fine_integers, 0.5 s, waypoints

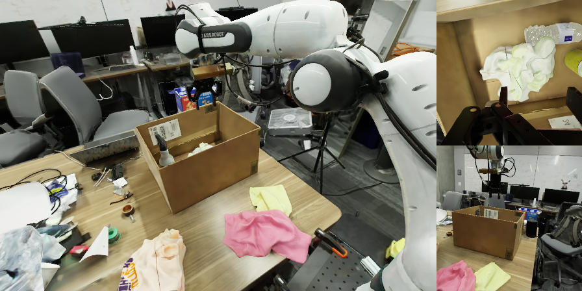R 757 -45 382, 2 0 -100, 32 95 0, 65. Camera 98 399 754, 65 -48 -58, -63 -77 -6
75664,-4501,38227,5065,30840,29,6455

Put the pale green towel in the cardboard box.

done
